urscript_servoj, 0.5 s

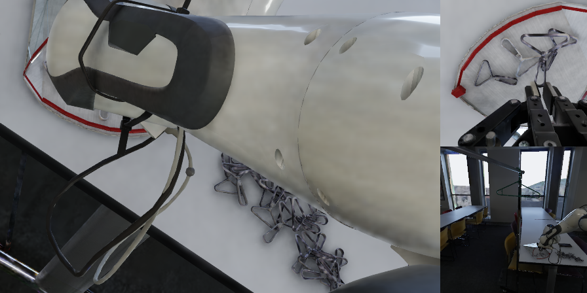R joints -1 43 -7 -100 9 161 33, 733 -107 63, 31 -7 -95, 70 69 18, 12. Camera 302 210 696, 38 -52 -76, -22 -85 47
servoj([-0.0232, 0.7495, -0.1166, -1.7440, 0.1574, 2.8170, 0.5779])
rq_move(219)

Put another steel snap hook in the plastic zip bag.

servoj([-0.0496, 0.8896, -0.0996, -1.5951, 0.1771, 2.8334, 0.5754])
rq_move(254)
